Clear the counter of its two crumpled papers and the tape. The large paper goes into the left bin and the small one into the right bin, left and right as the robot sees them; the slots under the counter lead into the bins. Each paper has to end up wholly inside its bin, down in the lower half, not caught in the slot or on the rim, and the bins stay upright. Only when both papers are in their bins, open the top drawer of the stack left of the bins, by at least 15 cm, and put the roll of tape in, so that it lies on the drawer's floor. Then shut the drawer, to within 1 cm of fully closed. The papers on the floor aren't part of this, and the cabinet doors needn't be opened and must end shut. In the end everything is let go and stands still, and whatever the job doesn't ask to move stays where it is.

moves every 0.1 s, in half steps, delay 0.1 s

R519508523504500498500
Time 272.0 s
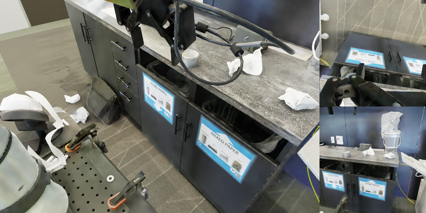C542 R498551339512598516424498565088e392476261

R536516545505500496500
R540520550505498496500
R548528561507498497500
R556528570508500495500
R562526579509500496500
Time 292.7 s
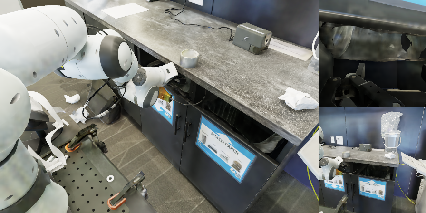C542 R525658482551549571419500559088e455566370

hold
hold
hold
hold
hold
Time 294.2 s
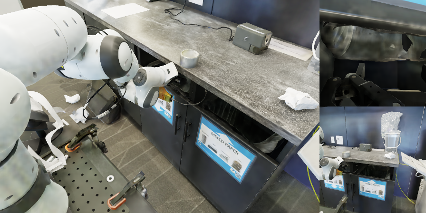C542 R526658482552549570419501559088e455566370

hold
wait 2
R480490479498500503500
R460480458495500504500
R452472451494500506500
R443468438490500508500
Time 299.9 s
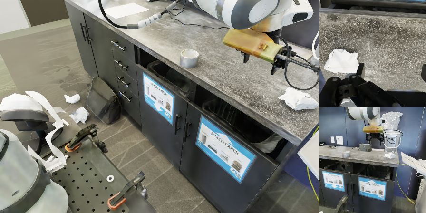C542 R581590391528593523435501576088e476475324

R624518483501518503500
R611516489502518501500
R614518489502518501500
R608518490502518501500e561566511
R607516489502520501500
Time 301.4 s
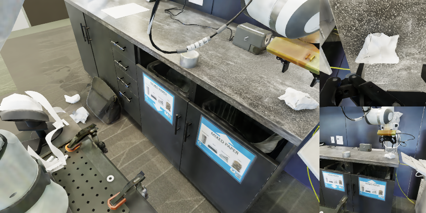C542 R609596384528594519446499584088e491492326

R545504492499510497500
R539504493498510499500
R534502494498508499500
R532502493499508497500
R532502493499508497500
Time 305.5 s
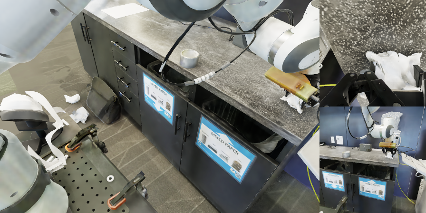C542 R617619384529595514454500589053e500512331

R518514506502500497460
R511514504502500497460
R506514501501500498460
R501514498
R496514495
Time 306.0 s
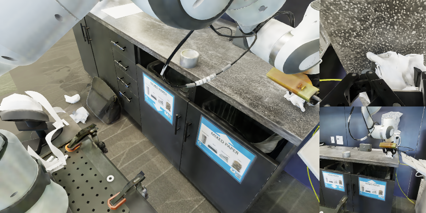C542 R620619386531594516454501589053e500514331

R494514494
R493512496
R487486490
R480460486
R475438480
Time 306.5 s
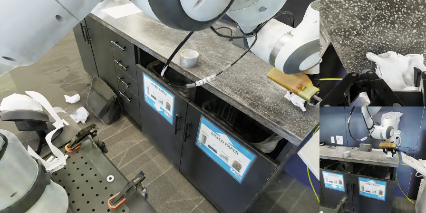C542 R621619386532593516454501589053e500513331

R467418478
R465428477500500504460
R462446478499500506460
R461468479498500508460
R462484482498500508460
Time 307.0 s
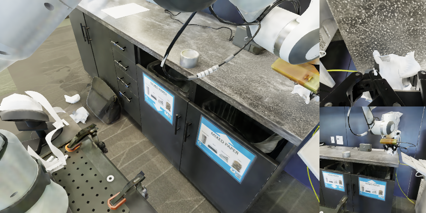C542 R621610385534593516454501589045e499508330

R465488484498500508490
R467488485498500508490
R470486487499500506490
R476488490
R482496491
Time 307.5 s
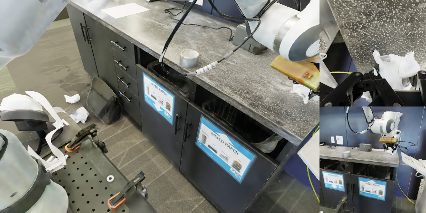C542 R618608383532594516454501589045e498505330

R489504496
R496508500
R501508503
R504504505
R509502505
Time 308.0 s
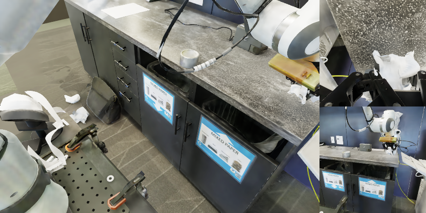C542 R616608382530594515454500589045e496502329

R509500505
R510500503
R510500503
R510500503
R509500505
R509502505
R507502504
R505504503
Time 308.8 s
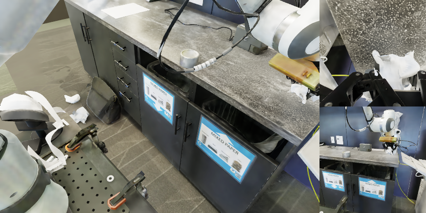C542 R616607383530594515454500589045e497502329

R504506500
R503504502
R502502501
R502500501
hold
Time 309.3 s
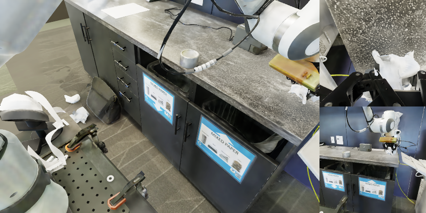C542 R617608383530594516454500589045e497502329

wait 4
R479470488
R459442478
R421414465498498503490
R385394450497498505490
R394414455497500505490
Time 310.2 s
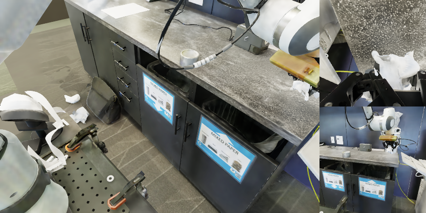C542 R614601381531594516454500589045e493497328

R381438457497500505490
R375466460497500505490
R368482459497500505490
R389490464
R389490464
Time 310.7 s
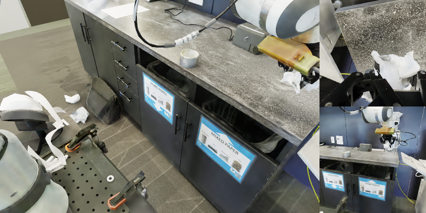C542 R598593377529594516453500588045e483482324

R386490465
R377490464
R394490467
R390488465
R389488464498504503490
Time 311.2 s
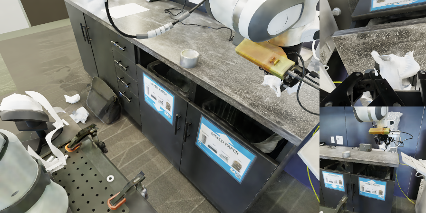C542 R583594374529594516452500588045e475474321

R381490462498504503490
R399488466499506502490
R399498466498506499490
R398508465500506496490
R389518464502506497490
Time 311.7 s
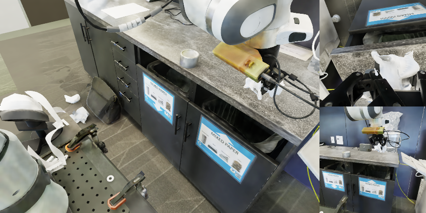C542 R569594371528595515452500588045e467468318

R407514468502506497490
R426532472504506493490
R445548474508506486490
R453570477510506483490
R463564480507506488490
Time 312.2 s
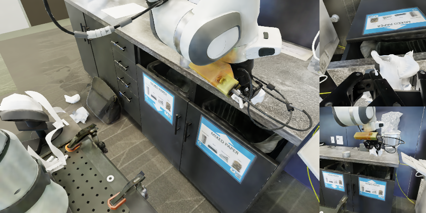C542 R557602369535592519452500588044e465467318

R475574487507504488490
R490580494509504485490
R496590495511504481490
R495580492508506486490
R497586493508506486490
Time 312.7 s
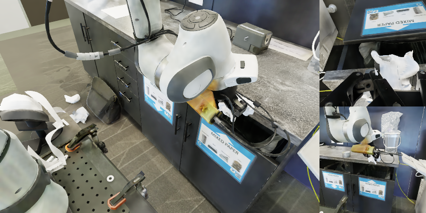C542 R555616368544586524452501588044e474475325

R500586496509506485490
R505590499511506481490
R508578498509506485490
R515584502510506483490
R524586507511506481490
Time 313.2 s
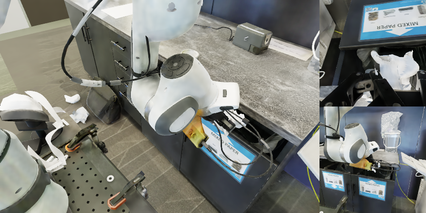C542 R553630368553580529452501588044e486491334

R529592510513506478490
R524578510511506481490
R539570521512506479490
R556560535513506478490
R568552545515506474490
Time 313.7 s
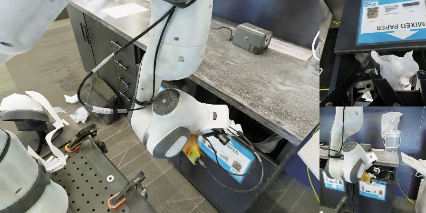C542 R557644370562571534452500588044e494511340

R579540554515506474490
R584532559514506473490
R579524554512504477490
R583520556512504477490
R583518556512504477490
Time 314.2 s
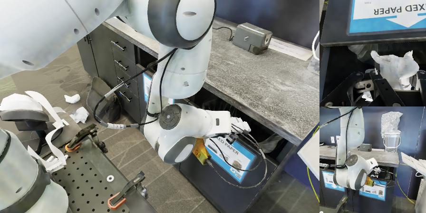C542 R570649381571559539452500588044e497529343

R579516551511504478490
R578522553511504478490
R579526554511504478490
R573526550510502480490
R569530548506502482490e478604513
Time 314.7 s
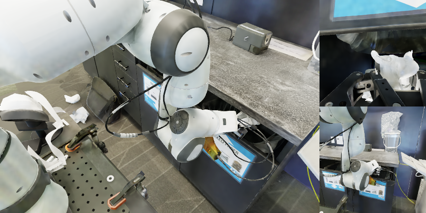C542 R583652390578547542453499588044e496543345

R563532542504502486490e475594511
R557528541502502489490
R547522538502502492490
R542518532501502494490
R537516524
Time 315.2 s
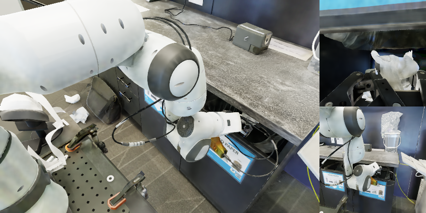C542 R591656397581541543453499588044e494556345

R533514519
R528514516
R524514514
R522514513499500497490
R522512513
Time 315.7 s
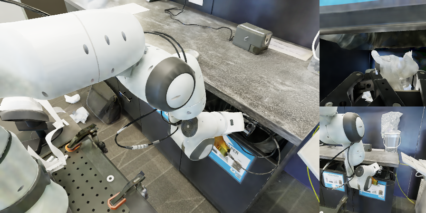C542 R595658400581540543453499588044e493562344

R517512510
R515510506
R511506504
R509506501497502501540
R509504501497502501540
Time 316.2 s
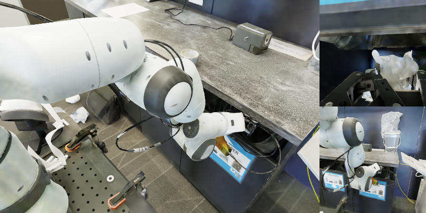C542 R596658401581538544453499588044e492565344

R507506500496502502540
R504504500496502500537
R502502501497502501528
R499502502497500501518
R497502501497500501509
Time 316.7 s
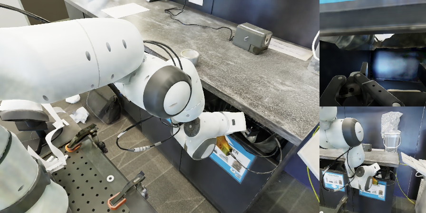C542 R597659401582539542454500589089e491566344

hold
hold
hold
hold
hold
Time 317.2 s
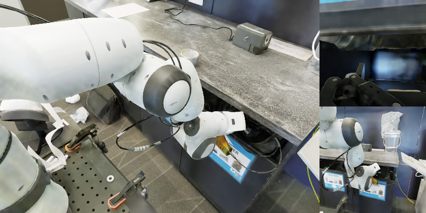C542 R597659401582539542454501589088e491566344

hold
hold
hold
hold
hold
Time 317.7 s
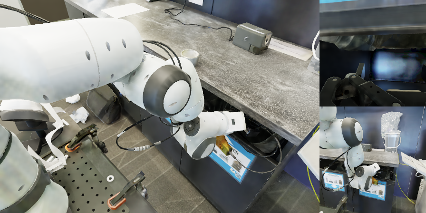C542 R597659401582539542454501589088e491566344

hold
hold
hold
hold
hold
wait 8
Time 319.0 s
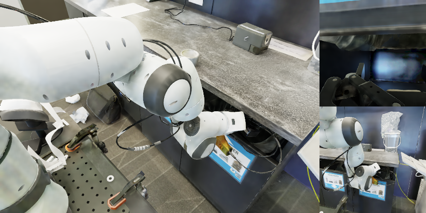C542 R597659401582540542454501589088e491564345

hold
R477492484500500504500
R455484466498500508500
R446480461497500510500
R434474454495498513500
R423472450495496516500
